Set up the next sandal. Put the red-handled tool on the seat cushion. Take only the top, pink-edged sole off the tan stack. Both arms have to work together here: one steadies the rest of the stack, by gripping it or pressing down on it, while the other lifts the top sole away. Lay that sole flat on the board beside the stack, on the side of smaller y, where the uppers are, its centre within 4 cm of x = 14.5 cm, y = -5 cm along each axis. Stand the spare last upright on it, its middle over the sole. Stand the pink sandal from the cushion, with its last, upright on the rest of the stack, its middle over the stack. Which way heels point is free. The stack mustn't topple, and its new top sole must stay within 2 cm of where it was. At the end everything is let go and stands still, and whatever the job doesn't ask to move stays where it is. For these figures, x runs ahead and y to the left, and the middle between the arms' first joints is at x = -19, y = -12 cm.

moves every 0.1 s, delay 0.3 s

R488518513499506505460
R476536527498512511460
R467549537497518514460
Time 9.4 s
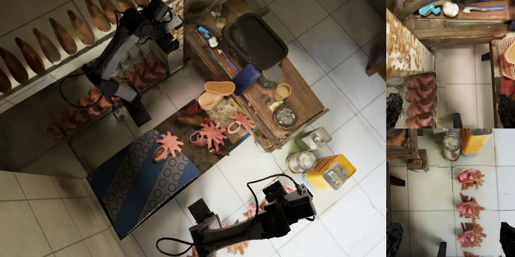C577 R584749247539588526554501416094 L481749404539588527556501417094

R467548537497524513480
R471545534498529511489
R473546534498531511500
R474550535497531513500
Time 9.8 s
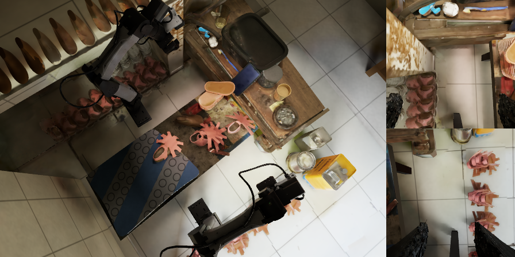C577 R574762257526594521551505414042 L481749404539588527556501417094

R473553537496531514500
R471554539496530514500
R469553540496530514500
R467553541497529515500
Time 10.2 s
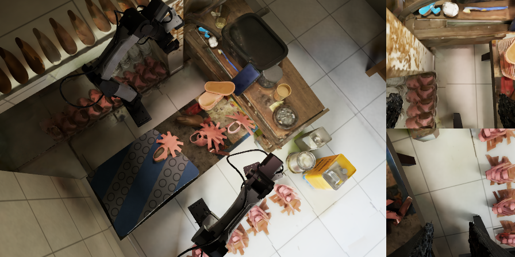C577 R563778269515598512530507405036 L481749404539588527556501417094

R465554541497529516500
R462555541497528517500
R460555542497527518500
R471537528498520514500
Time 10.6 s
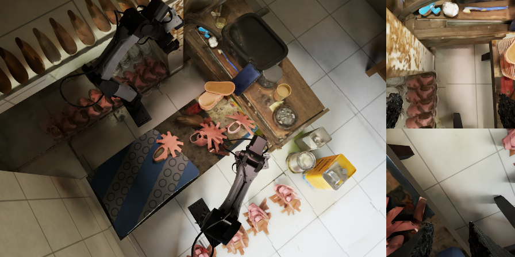C577 R554795282502600504505504400036 L481749404539588527556501417094

R482520514499514509500
R492504503500509505500
R494501498499505503500
R494501495498503503500
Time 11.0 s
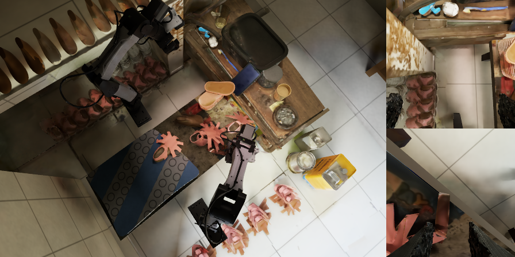C577 R545811294489599503484501401036 L481749404539588527556501417094

R494501494497502502500
R495501494497501502500
R496500494497500502500
R496500494
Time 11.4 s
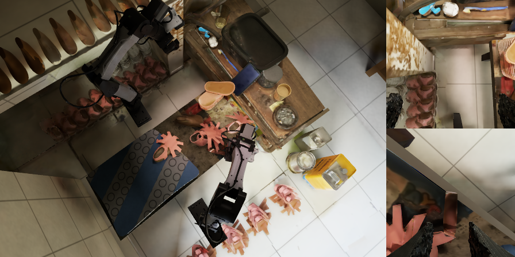C577 R544811296488599505479502402036 L481749404539588527556501417094

R496500494
R497500495
R498500496
R499500498
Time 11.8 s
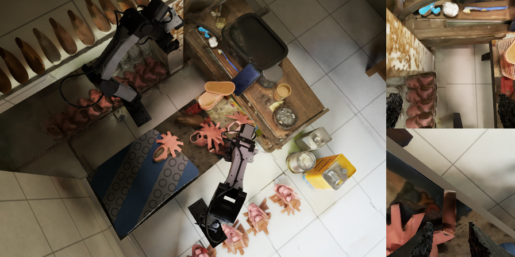C577 R544811295487599505478502402036 L481749404539588527556501417094

hold
hold
hold
hold
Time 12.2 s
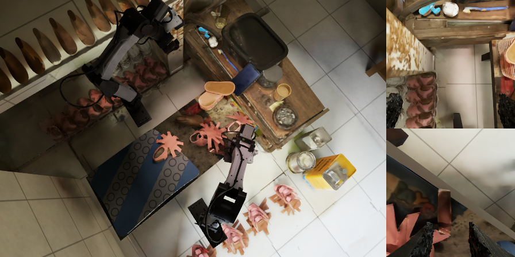C577 R543811294486599503478499402036 L481749404539588527556501417094

R501511503
R501520504
R501526504
R502528506
R503523509503501498500
R504515510504501498500
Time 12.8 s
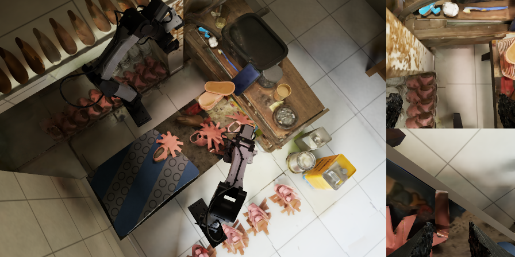C577 R543813293485599501478497402036 L481749404539588527556501417094

R503512510504500498500
R503512509504501498500
R502514508503501499500
R502515507
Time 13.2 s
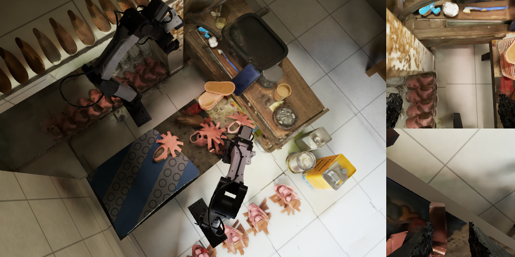C577 R542819293485599500479497402036 L481749404539588527556501417094

R502515508
R502514507
R501511507
R502508506
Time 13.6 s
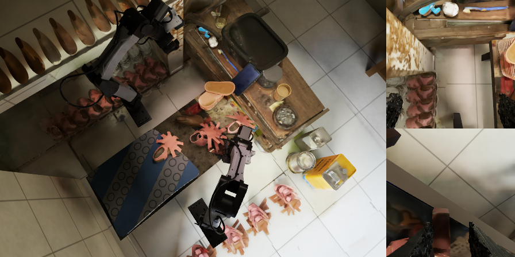C577 R542822294485599501479497402036 L481749404539588527556501417094

R502506506
R502505505
R502505505
R502505504
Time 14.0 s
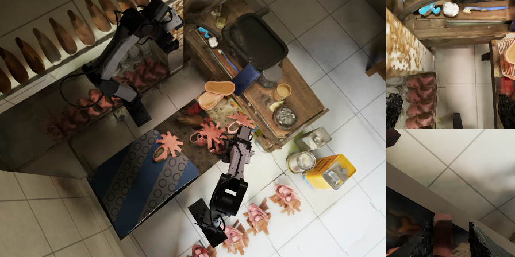C577 R542823295485599501479498402036 L481749404539588527556501417094

R501505504
R501504502
R501502502
hold
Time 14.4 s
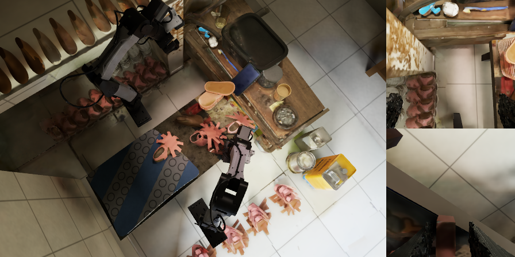C577 R542824295486599502478499402036 L481749404539588527556501417094

hold
R501501502501500499465
R501501502501500499465
R500501499500500500485
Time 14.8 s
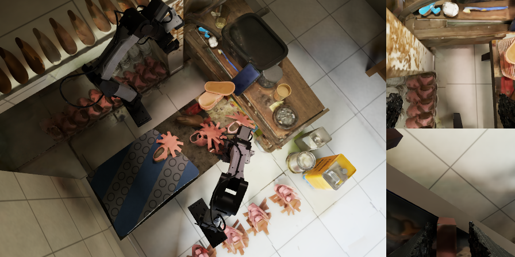C577 R542824295486599502478499403036 L481749404539588527556501417094

R500501498499499500491
R500501498499499500491
R500501498499499500491
R497498490
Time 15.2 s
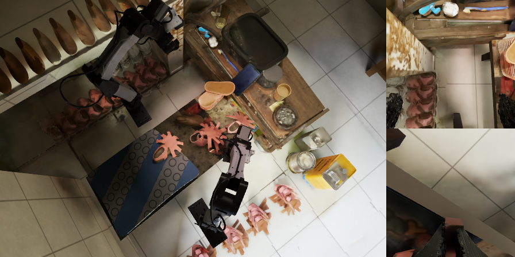C577 R543824296486599504477500403010 L481749404539588527556501417094

R494495482
R492492475
R491488470
R494480478
R497472486
R497454493
R495437496
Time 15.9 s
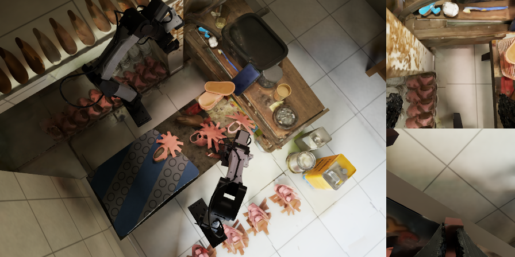C577 R540824291485599503477500403010 L481749404539588527556501417094

R482427497503497498491
R467428493503495498491
R451437483500493499491
R445444478499494499491
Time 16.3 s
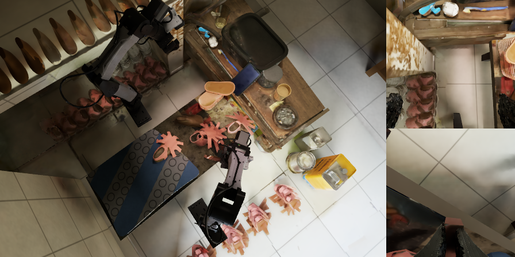C577 R538816289484599501478498402010 L481749404539588527556501417094

R450453479499496499491
R457459482500498499491
R463464485501499499491
R477471489
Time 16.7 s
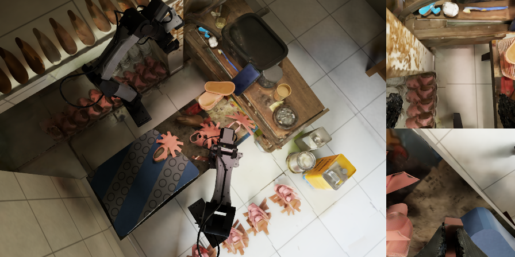C577 R522801287485599501490499401010 L481749404539588527556501417094

R475473490502501499491
R471474490503500499491
R462473489504498499491
R474475492504500499491
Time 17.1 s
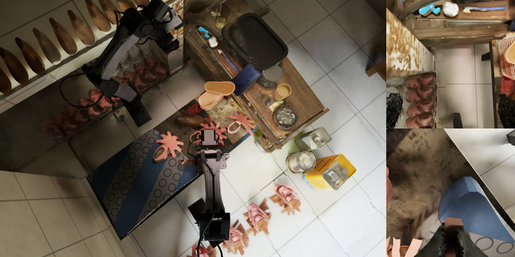C577 R510796283485599498495497400010 L481749404539588527556501417094

R475478493504501499491
R473482493504500500491
R465485491505498500491
R466496493505498500491
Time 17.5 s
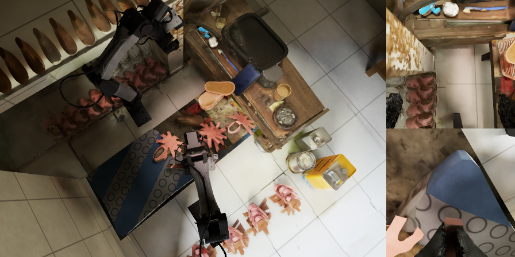C577 R498794280485599496501496400010 L481749404539588527556501417094

R473505498505501500491
R485506502505503500491
R494511505505504500491
R499514508505503500491
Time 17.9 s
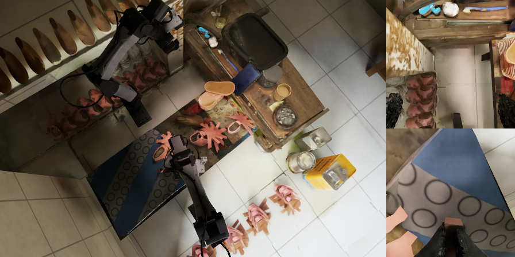C577 R487795276486599494507495400010 L481749404539588527556501417094

R500516508505502500491
R500513508505502500491
R499509509505501500491
R499504509505501500491
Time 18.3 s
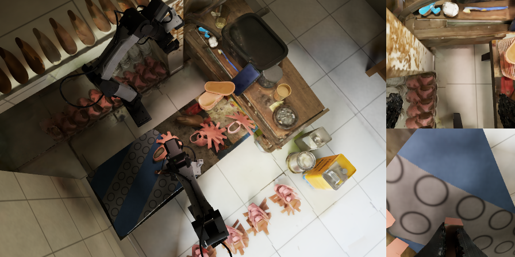C577 R484800275486599495505495400010 L481749404539588527556501417094

R500502508505501500491
R500502507504501500491
R501504506504501500491
R500504507504501500491
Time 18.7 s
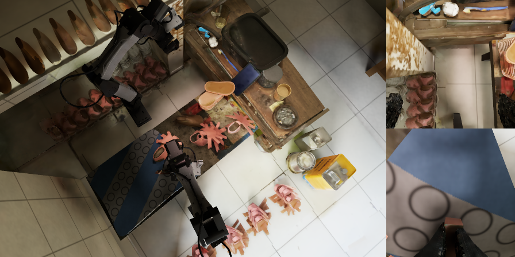C577 R484805275486599496505496400010 L481749404539588527556501417094

R501505506503501500491
R500502507503501500491
R500501507503501500491
R501501506503501500491
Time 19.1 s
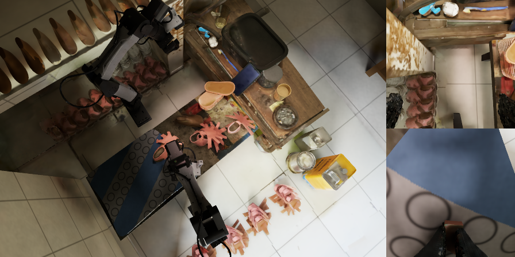C577 R484807275485599496505497400010 L481749404539588527556501417094

R501501506
R501501505
R501500505
R501500505
R501500505
R501500505
R501500506503501499526
R501500506503501499526
R501500506503501499521
R501500510504501500500
R501500510505501500500
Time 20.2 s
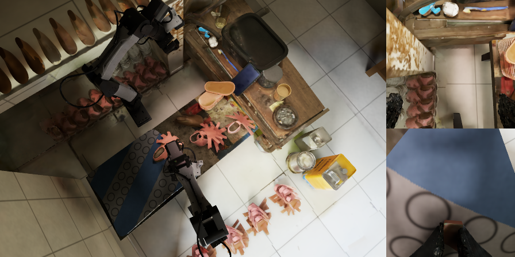C577 R484808274486599496505496400024 L481749404539588527556501417094

R501500511505501500500
R501485510505501500500
R501469511505501500500
R500455511505501500500
R501456510505501500500
R507455507503502498500
R513454506502502497500
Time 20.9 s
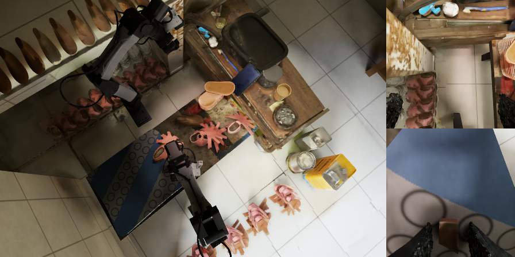C577 R483805275485599496505497400035 L481749404539588527556501417094

R513458506503502497500
R519469517507502496465
R526481524509502494465
R528482532512502494486
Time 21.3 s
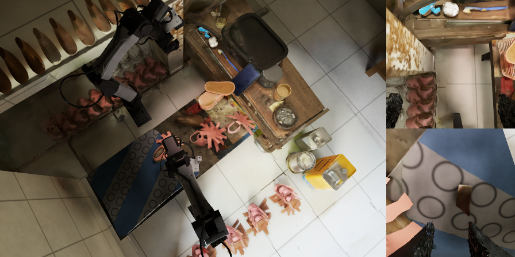C577 R482794279484599500505501400035 L481749404539588527556501417094

R527482540515502494500
R525484546517501495500
R525484551518501495500
R525483555520501495500 L509510493500504500486
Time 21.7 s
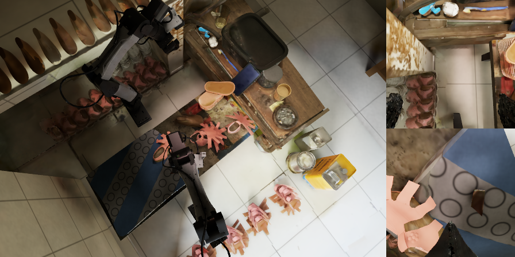C577 R487790285487599506501506400000 L481749404539588527556501417094

R525481557521501495500 L519519487500509499486
R525481557521501495500 L527527481501512499492
R519481546518500495500 L522514487503509497500
R519480547518500495500 L523510489504509494500
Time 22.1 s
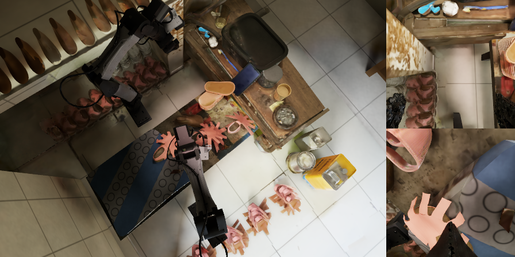C577 R494790296491598516499516401000 L482751403538589525554500416084

R521479549519501495500 L526510489504509493500
R525477556521502495500 L530518483503512494500
R522478546518502495500 L524511488503509495500
R521477547519501495500 L526511489503509494500
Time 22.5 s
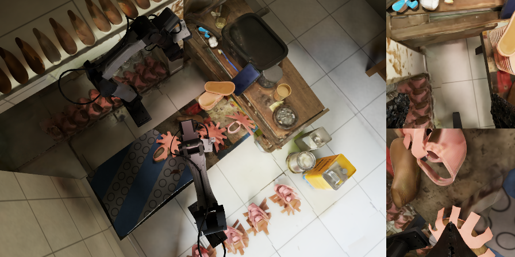C577 R498790306494596526499526403000 L488760398539590519544500410081

R522475550520501495500 L529512488503510493500
R526474557522502494500 L533520482503513494500
R523475548519502495500 L525513487502510495500
R522474548520502494500 L527513488502511495500
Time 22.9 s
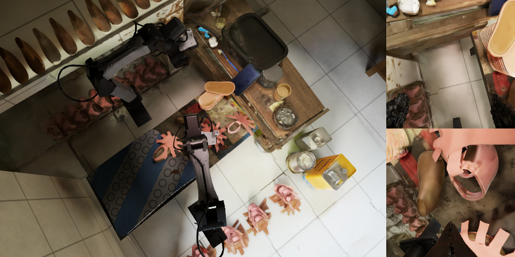C577 R503789315496593536498535407000 L495766393542589515535500406081

R523473550521502494500 L531516487502512495500
R527472557523503494500 L536526480501515496500
R524472548520502495500 L528521484500512497500
R521476546520502495500 L529518485500512495500
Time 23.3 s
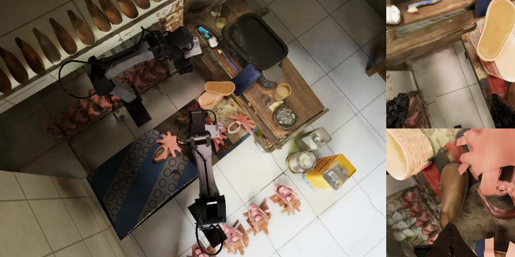C577 R507790325499589545498545411000 L501772389546588512525501403081

R518480544520502494500 L531518484501513494500
R519484545520502494500 L534523480500515495500
R518486538517503495500 L528520482500513496500
R518491531515503495500 L526515485500512496500
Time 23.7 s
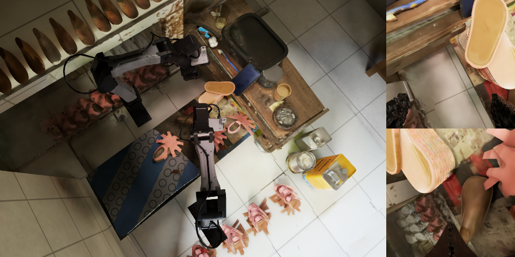C577 R512790335502584554498554416000 L508780384547588508515501401081

R516493525513503495500 L523511486500511495500
R514495523512502495500 L522511486499510496500
R514495521511502495500 L519512486499509497500
R514493520511502496500 L516510488499508497500
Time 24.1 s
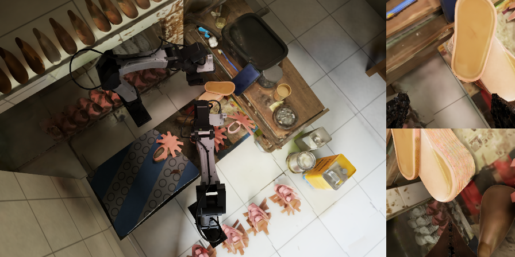C577 R513792342503579561498561421000 L515787380548588503504502400081

R514490519511503496500 L514509488499508497500
R513488519511503496500 L512508489499507498500
R513488518510503496500 L512508489499507498500
R513489517509503496500 L511509489498507498500
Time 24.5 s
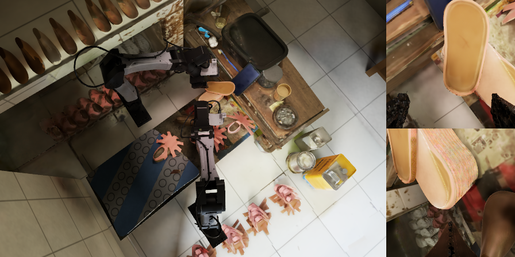C577 R513796344504577563499563423000 L519790378550587501498502400081

R513490516509503496500 L511508489498507498500
R513489515509502496500 L509507490498506499500
R512487513508502496500 L507505491498505499500
R512485513508502496500 L506503492499504499500
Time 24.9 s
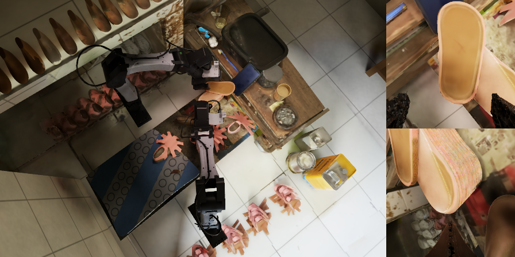C577 R514797346505576565499565424000 L521792376550586499495502400081

R512484513508502497500 L505502493499504498500
R512484513508502497500 L505502493499504498500
R512484512507502497500 L504502493499504499500
R511486510506502497500 L503502494498503499500
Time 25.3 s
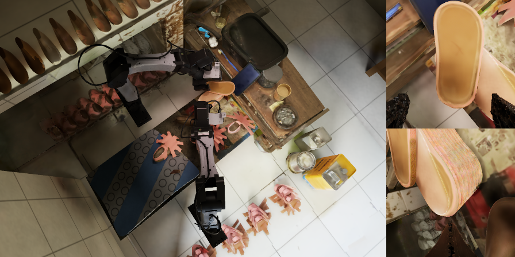C577 R514798346505575566499566425000 L522793376550587498493502400081

R508489508505502498500 L502502495
R503490506504501498500 L501501498
R501492504
R500494502
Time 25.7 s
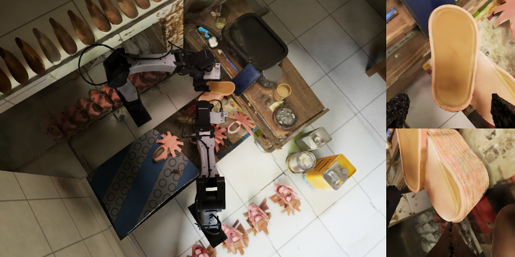C577 R516797348508573568499569427000 L523793374551586497491501400081

R499495501
R498496501
R498496501
R498496501
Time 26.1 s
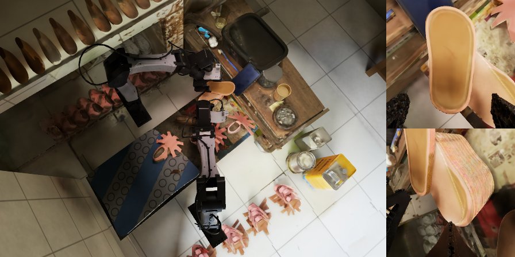C577 R517795349509571570500570429000 L523793374552586495490500401081

R499496501
R499496501
R499497501
R499497500
R499498500
hold
R502505512
R504511522
R504515524
R505526514497500501500 L503508500
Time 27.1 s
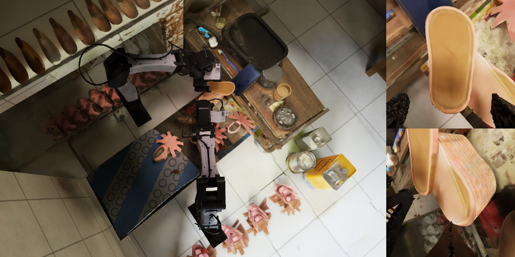C577 R517794350509570571500571429000 L523793374551586495490500401081

R504528503496500501500 L505514499
R503523500497499501500 L507518499
R501521500 L509514499
R501523499 L510507499
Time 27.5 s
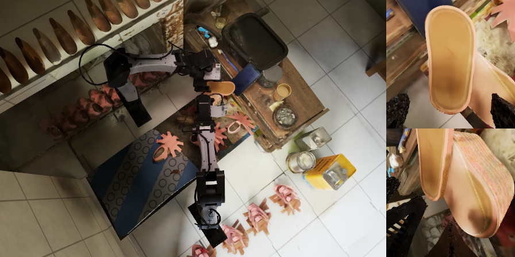C577 R518796356510569572500572431000 L523794374551586495490500401080

R501527497496499501500 L509504499502500497500
R501531496496499501500 L507504499
R501533495495499501500 L506506500
R501535494495499501500 L505507501
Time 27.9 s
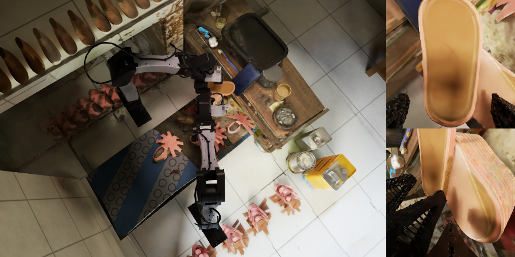C577 R518796357510568573499573432000 L524800374550587494490500401080

R501535494495499501500 L505507501
R501531493495499501500 L504504500
R501527494495499501500 L504501500
R501525494495499501500 L504498501
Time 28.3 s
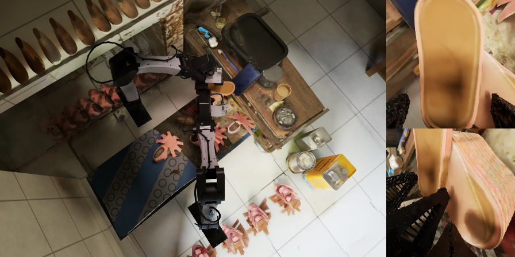C577 R518798358510567573499574432000 L525802373550586494489500401080

R501524493495499501500 L503498501
R501525493495499501500 L503499500
R501525493495499501500 L502499500
R500523494495499501500 L502499501
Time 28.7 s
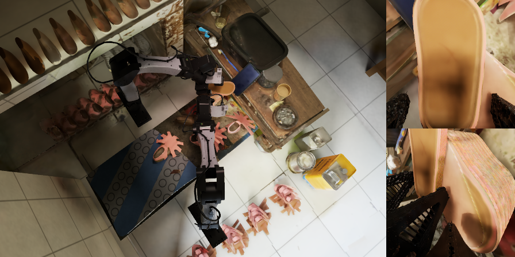C577 R518799358510567573499574432000 L525803373551586494489500401080

R500515496497499501500 L501500502
R499507497 L500499502
R499507496
R500507496
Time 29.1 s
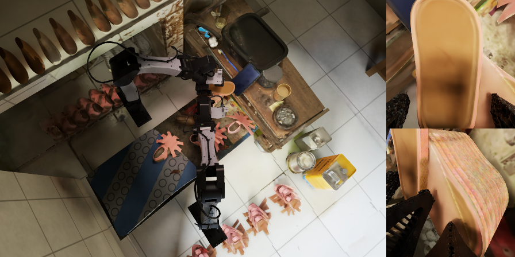C577 R519803357510569572499572431000 L526803373551586495489501401080

R500507496497499500500
R500506496497500500500
R499506496497500500500
R500506496497500499500
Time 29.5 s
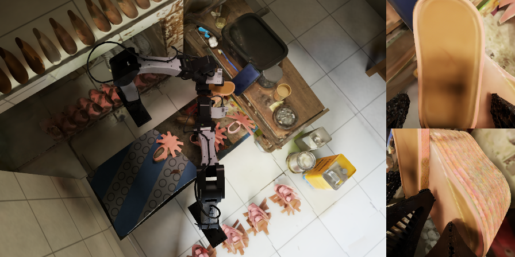C577 R519803357509568572499573431000 L526803373551586495490501401080

R500506496497500499500
R500506496497500499500
R500506496497500500500
R500506496
R500506496
R500505496
R500504497
R500504497
R500504497 L500500500500500500460
R500504497 L500500500500500500460
R500504497 L500500500500500500460
R499504497 L500500500500500500460
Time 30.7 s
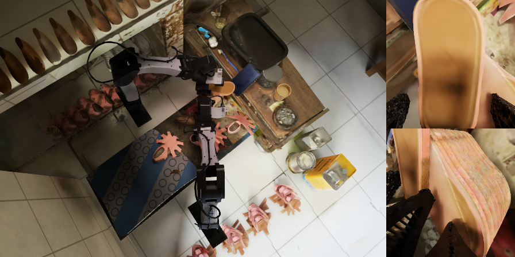C577 R519803357509568572499573431000 L526803373551586495490501401071

R500504497 L500500500500500500460
R500504497 L500500500500500500460
R500504497 L500488500
R500504497 L500476500
